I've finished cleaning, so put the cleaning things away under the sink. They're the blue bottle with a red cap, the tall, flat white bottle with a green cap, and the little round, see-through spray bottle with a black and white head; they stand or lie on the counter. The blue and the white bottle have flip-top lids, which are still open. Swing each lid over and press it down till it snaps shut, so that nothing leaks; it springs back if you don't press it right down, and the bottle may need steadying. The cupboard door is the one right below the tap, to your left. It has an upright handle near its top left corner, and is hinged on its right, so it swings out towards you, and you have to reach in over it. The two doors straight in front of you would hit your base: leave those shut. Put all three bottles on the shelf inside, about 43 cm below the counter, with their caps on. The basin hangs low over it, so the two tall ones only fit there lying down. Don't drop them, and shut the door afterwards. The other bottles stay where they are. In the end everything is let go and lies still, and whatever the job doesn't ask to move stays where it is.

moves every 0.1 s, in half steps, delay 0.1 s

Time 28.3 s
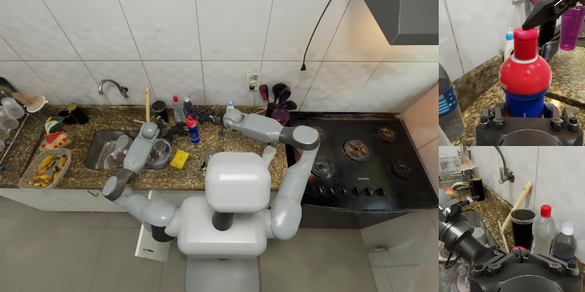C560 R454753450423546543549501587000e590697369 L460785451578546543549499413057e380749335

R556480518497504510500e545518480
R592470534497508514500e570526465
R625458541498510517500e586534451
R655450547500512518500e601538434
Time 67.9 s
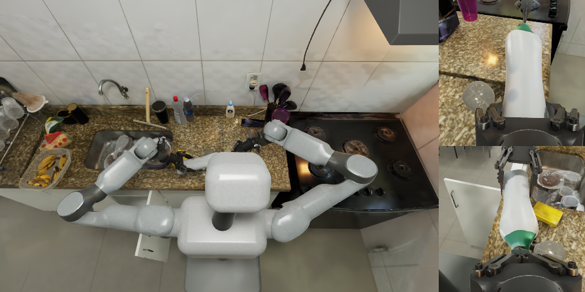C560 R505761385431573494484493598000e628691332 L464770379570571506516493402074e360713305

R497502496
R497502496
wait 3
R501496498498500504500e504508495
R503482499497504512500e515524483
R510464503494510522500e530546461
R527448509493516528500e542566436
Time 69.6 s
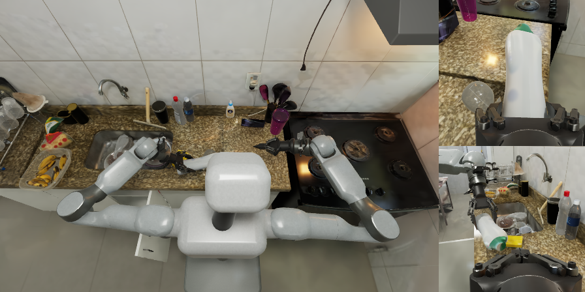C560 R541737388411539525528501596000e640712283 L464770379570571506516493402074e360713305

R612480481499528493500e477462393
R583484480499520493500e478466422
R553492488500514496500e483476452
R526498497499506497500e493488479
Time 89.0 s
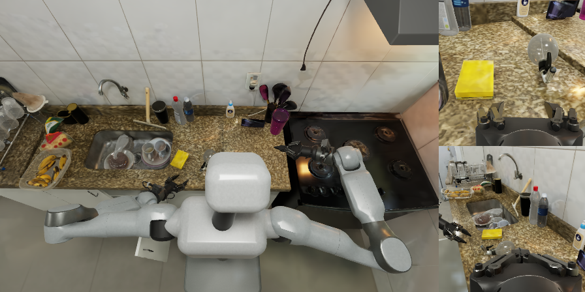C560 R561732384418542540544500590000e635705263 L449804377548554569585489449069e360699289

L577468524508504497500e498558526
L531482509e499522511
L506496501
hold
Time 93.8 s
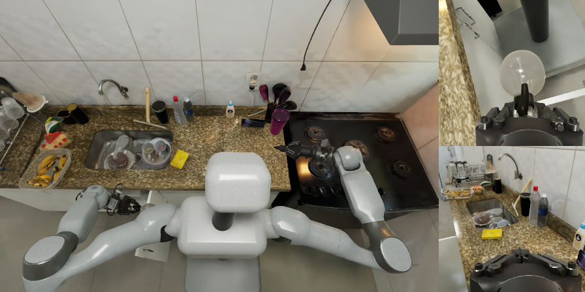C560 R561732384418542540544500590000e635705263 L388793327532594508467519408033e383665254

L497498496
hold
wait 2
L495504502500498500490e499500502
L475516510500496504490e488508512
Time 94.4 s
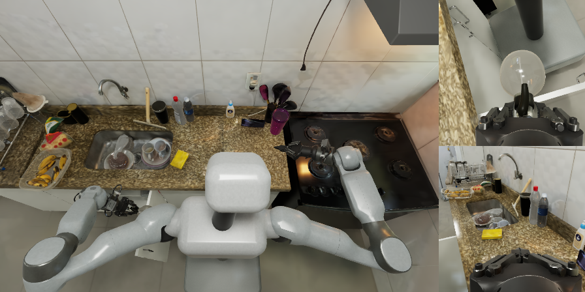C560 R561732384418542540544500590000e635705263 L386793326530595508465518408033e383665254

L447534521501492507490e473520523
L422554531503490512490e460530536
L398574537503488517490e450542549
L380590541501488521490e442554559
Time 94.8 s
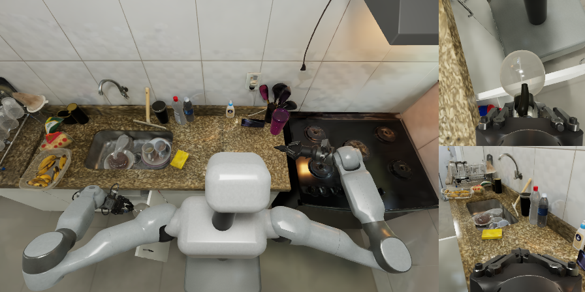C560 R561732384418542540544500590000e635705263 L374801331523597511469518407033e377670259

L363606544501488525490e440568569
L354618544504490529490e443578577
L348630542504492533490e449590582
L349638540502496537490e455602587
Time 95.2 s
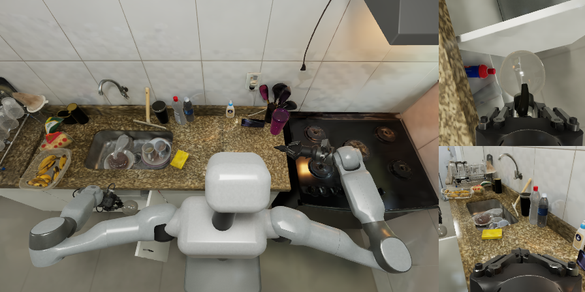C560 R561732384418542540544500590000e635705263 L346823342503599515472516405033e366685274

L357640542503502539490e465612590
L370636543505510540490e479618590
L386630547507516541490e491624587
L405622554507522541490e504628582
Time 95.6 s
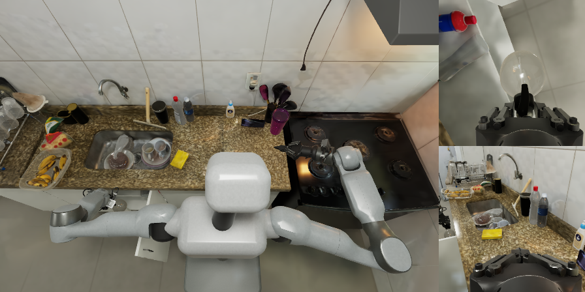C560 R561732384418542540544500590000e635705263 L320852353477595521464511407033e360708292

L432612562508528539490e518628578
L456598572508532537490e530622570
L482584578509536536490e541616562
L507572581512538530490e547608554
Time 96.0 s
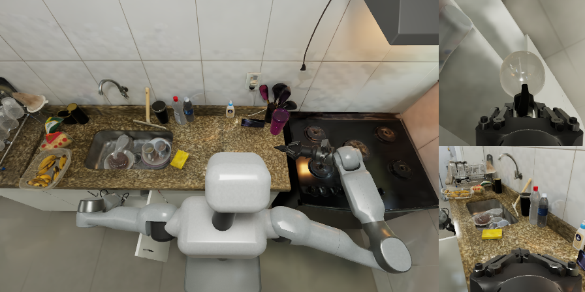C560 R561732384418542540544500590000e635705263 L310874369458584535442505419033e364734308

L529562578512538526490e550596544
L541550571511536523490e551584536
L547538563508532520490e547570527
L545528553506528514490e540554519
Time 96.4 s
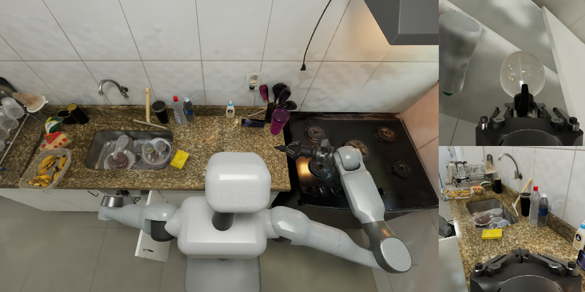C560 R561732384418542540544500590000e635705263 L319887386457572554421500438033e373753317

L534518539506520510490e531540513
L517508520505512507490e519522507
L502502505e508508502
L494498499
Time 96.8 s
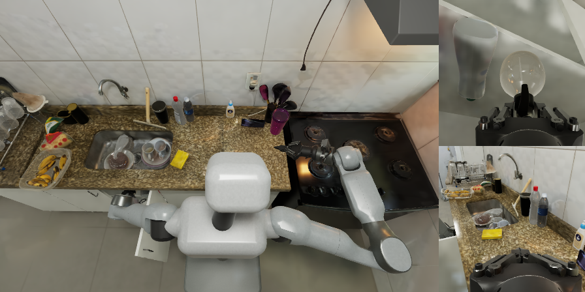C560 R561732384418542540544500590000e635705263 L326890393461568562414497449033e379760320

L495498497
hold
hold
L497504501e505504503
L496516509e519522507
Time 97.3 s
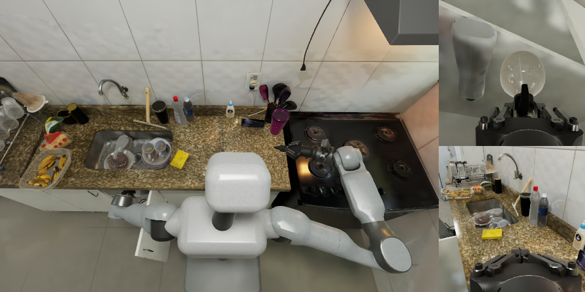C560 R561732384418542540544500590000e635705263 L325890393461567562414497449033e380762320

L497528516e538542509
L496530518e550552511
L492524516e554550508
L489516513e548544506
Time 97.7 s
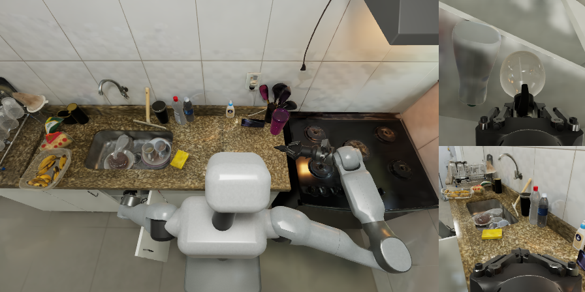C560 R561732384418542540544500590000e635705263 L326897396462568562414498449033e388769322

L490508506e532528502
L490500502e511510501
L494500499
L498500499
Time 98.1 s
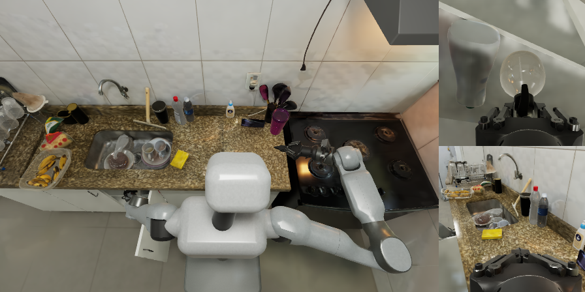C560 R561732384418542540544500590000e635705263 L325898397461567562414497449033e394775322

Le494494499
hold
hold
hold
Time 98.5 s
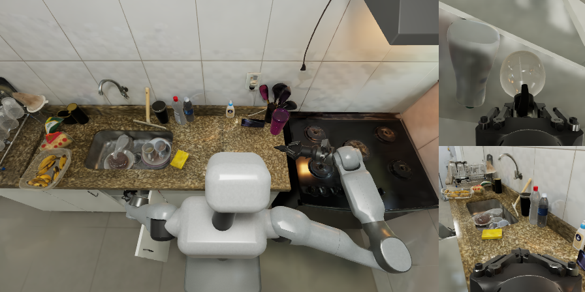C560 R561732384418542540544500590000e635705263 L325898397461567562414497449033e394775322

L500500500500500500540
L500500500500500500540
L500500500498500499535
L500500500498500499515
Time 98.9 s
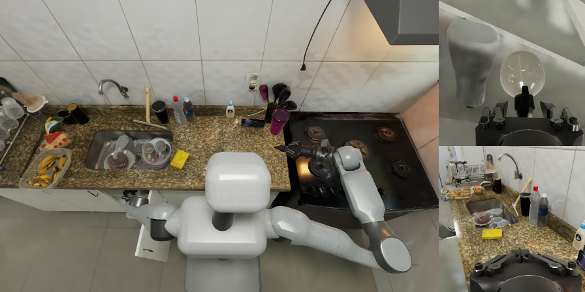C560 R561732384418542540544500590000e635705263 L325898397460567562414497449063e394775322

hold
L504502500
L503502499
hold
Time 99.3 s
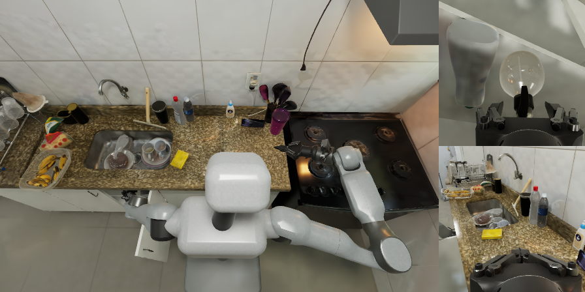C560 R561732384418542540544500590000e635705263 L325898397461568562414497449072e394774322

hold
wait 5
L503502495e499500497
L509508482500500496500e490494493
L516516463499502488500e479488483
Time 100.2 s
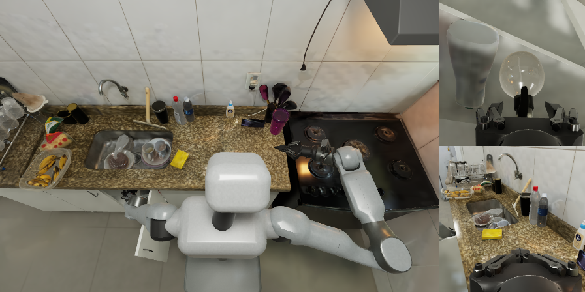C560 R561732384418542540544500590000e635705263 L325898397461568562414497449072e392774322

L524524441496504480500e468482473
L531524424497502474500e456472467
L539518410497502470500e450464462
L553510397496504467500e445454458
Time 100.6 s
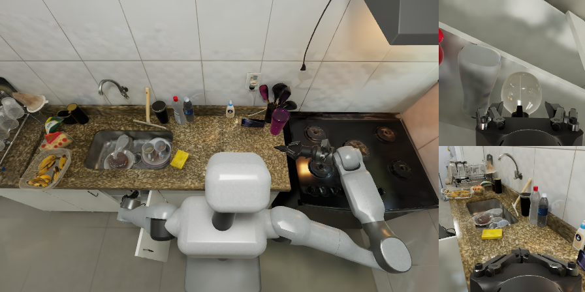C560 R561732384418542540544500590000e635705263 L330902385473574562413509451072e385769317

L560496391498502463500e442444454
L570478389500500460500e442436454
L577458388503498457500e442426454
L581436393504494455500e446416456
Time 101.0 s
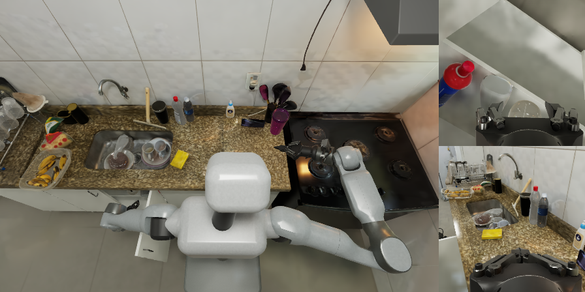C560 R561732384418542540544500590000e635705263 L341898364495578563418532453072e373756308

L584416401506492456500e449408458
L586394415509492458500e456402463
L584378428510490461500e462396468
L582364442512486461500e470392474
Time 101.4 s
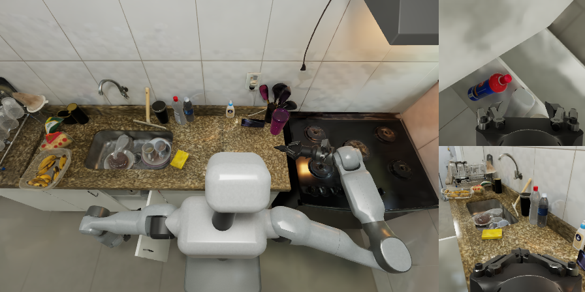C560 R561732384418542540544500590000e635705263 L356878345514572567434558452072e364737300

L580354459514486462500e477394482
L577352471514486467500e486396489
L567352481515484469500e494400495
L563358490513484473500e500408500
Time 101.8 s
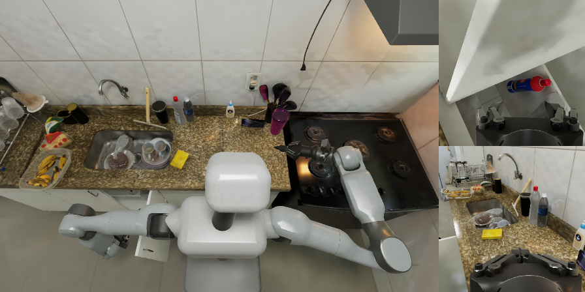C560 R561732384418542540544500590000e635705263 L370848337524560577455577454072e359715296

L555368498513484478500e503414504
L549380504514486480500e506426505
L542398505511488483500e508438506
L531418504508490488500e509448509
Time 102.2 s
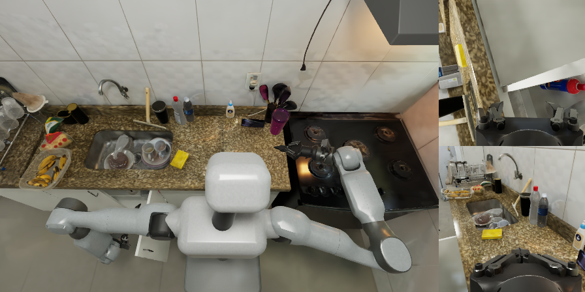C560 R561732384418542540544500590000e635705263 L380821337524547585472587459072e360699296

L522442504506492492500e507464508
L513468504504496495500e505482504
L505488503e502492501
hold
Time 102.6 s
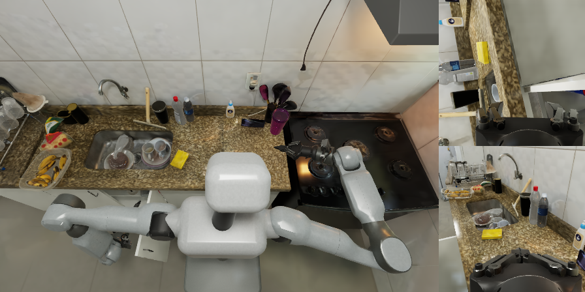C560 R561732384418542540544500590000e635705263 L384811338523543587478590462072e361692298

hold
hold
hold
L500500500500500500460
L500500500500500500460
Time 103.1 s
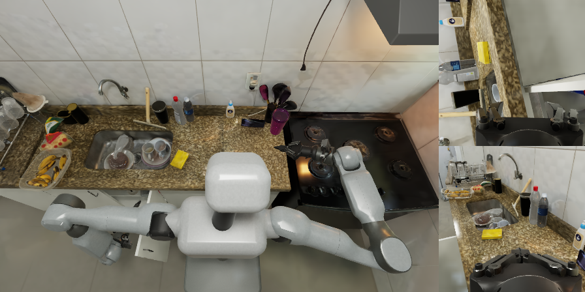C560 R561732384418542540544500590000e635705263 L384811338523543588479590462066e361692297

L498500499500498500460
L498500499500500500469
L502500501500500500480
L502500501500500500491
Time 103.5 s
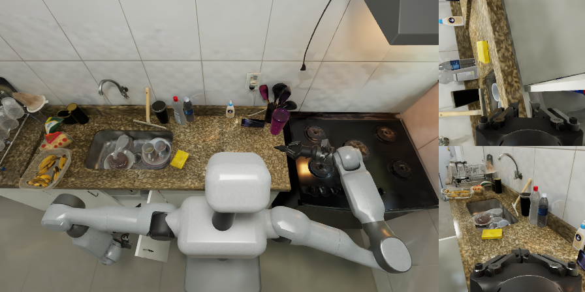C560 R561732384418542540544500590000e635705263 L384811338522543588479590462016e361692297

hold
hold
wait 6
L502502505499498497500e500504500
L512512517503494490500e496520500
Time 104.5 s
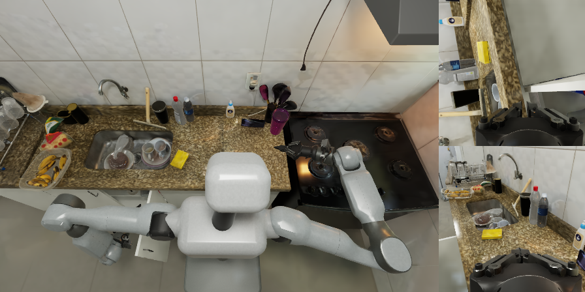C560 R561732384418542540544500590000e635705263 L384811338522543588479590461011e361693297

L526526533505488480500e491546500
L542540547505480471500e489570499
L552546559507474463500e492586494
L561552563509466453500e495606487
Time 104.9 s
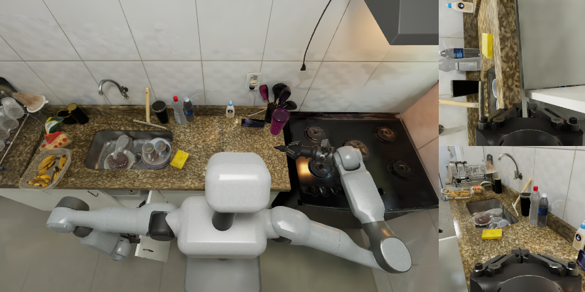C560 R561732384418542540544500590000e635705263 L389817346517537591498593463011e360703297

L560556565510458447500e502620477
L554554562510452443500e512626466
L543554552510444438500e522626451
L531558537508436437500e535628437
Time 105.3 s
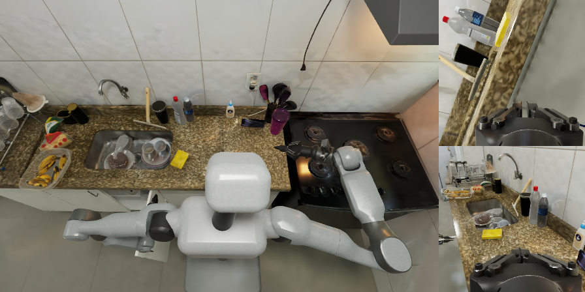C560 R561732384418542540544500590000e635705263 L401829359498527596545586476011e361727291

L516562521507430436500e549622426
L500564500507424436500e561612416
L485566477505422440500e571598410
L474568454505420444500e579582407
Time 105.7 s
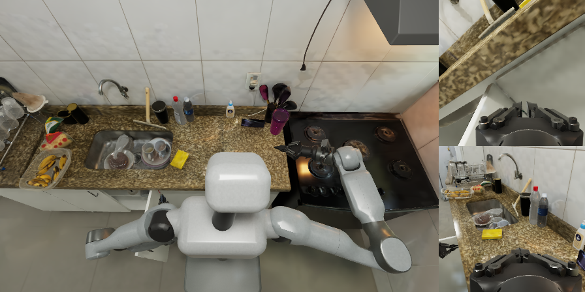C560 R561732384418542540544500590000e635705263 L404843361462533587582555515011e372752276

L466570432504420451500e583568407
L465568416501422456500e585552412
L466562406501428462500e580536419
L472550406501436471500e574524429
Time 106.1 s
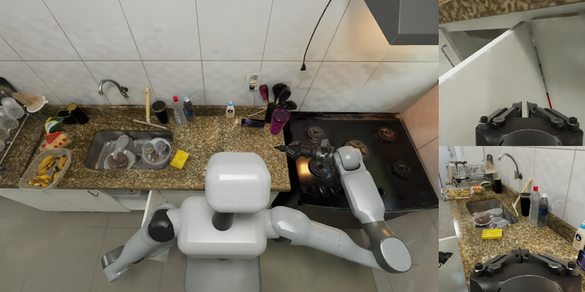C560 R561732384418542540544500590000e635705263 L398857347435551557574525563011e388765258

L479542414499448479500e563516444
L484530432500462487500e546510460
L491518455499476493500e527504476
L496508480499490497500e512500490
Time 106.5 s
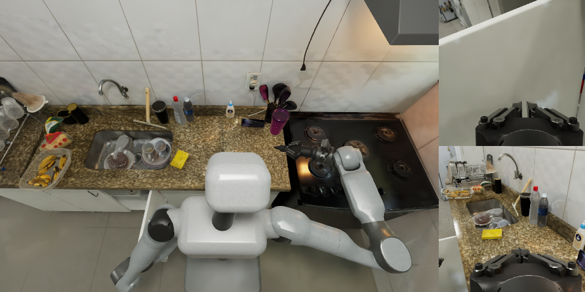C560 R561732384418542540544500590000e635705263 L395864333428560534552515584011e399769248

L498502495
L498502495
L498502495
L500502496
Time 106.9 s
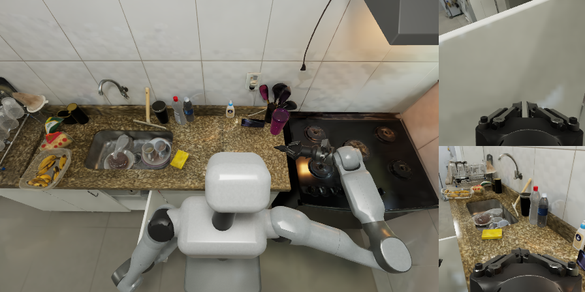C560 R561732384418542540544500590000e635705263 L395865332427561532550515585011e401769247

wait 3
L497500501e498498499
L492504507500506500500e493494501
L484508519502512501500e485490504
L473512524502516501500e477488506
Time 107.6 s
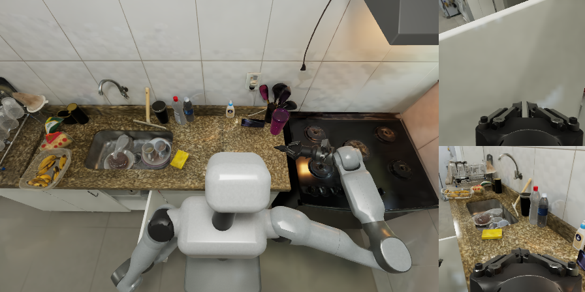C560 R561732384418542540544500590000e635705263 L394866333429561534552514584011e400768247

L465516530500518500500e472484511
L458518535500522500500e467480513
L455518542502526501500e463476516
L442516545501528503500e457472519
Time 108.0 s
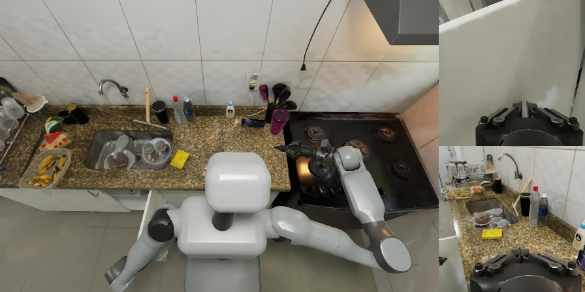C560 R561732384418542540544500590000e635705263 L389870340436562546565512575010e394765249

L439514548499530502500e456470523
L438512550500532500500e455466525
L438510550501532498500e454464526
L439506548499532497500e454462531
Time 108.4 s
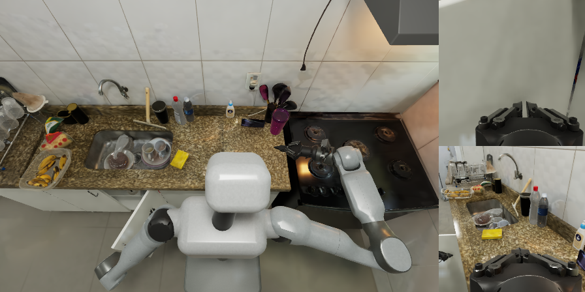C560 R561732384418542540544500590000e635705263 L380873349450563560581510557010e385758254

L439500548499534497500e453460533
L441494549499534497500e457458534
L441488547497532496500e458458535
L445480544498530495500e460456536
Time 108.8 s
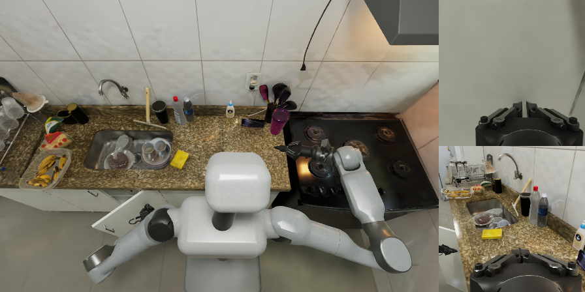C560 R561732384418542540544500590000e635705263 L371874358470566569594506534010e376750260

L449474542499530493500e464456538
L454472540497528492500e468458538
L460468536496526494500e471460537
L465464534498524495500e474462536
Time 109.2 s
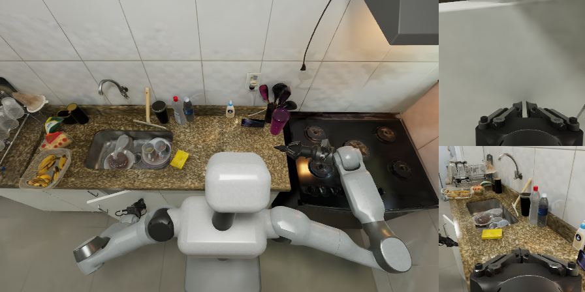C560 R561732384418542540544500590000e635705263 L363870366491568572599500513010e369741267

L472462531497522492500e477464533
L476462526497520492500e481466531
L480464523498518495500e484470528
L483468521498514495500e488476525
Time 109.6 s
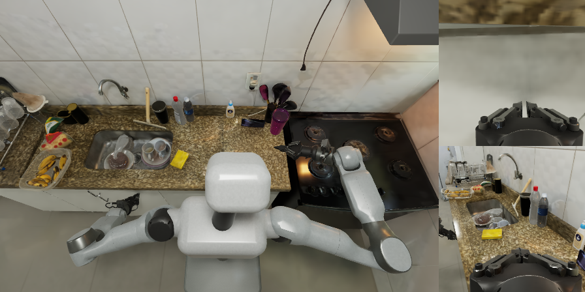C560 R561732384418542540544500590000e635705263 L359862372507570571600493496010e364734274

L488472516498512495500e490480520
L489478513499508497500e493486514
L492486507e496492509
L498494504e498496504
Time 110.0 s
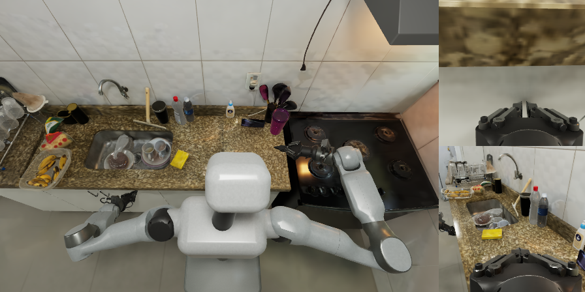C560 R561732384418542540544500590000e635705263 L357857375514570570599490489010e363730277

L501498503
L503498504
L503498504
L503498504
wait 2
L506500496e503504495
L516506481501496498500e508506475
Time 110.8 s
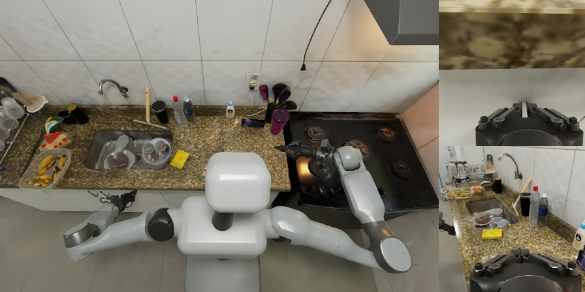C560 R561732384418542540544500590000e635705263 L357857375514570570599490489010e363730277

L526510459499488497500e514508449
L524508436497482501500e520500427
L514494427498480504500e523488416
L497476425498480508500e526476415
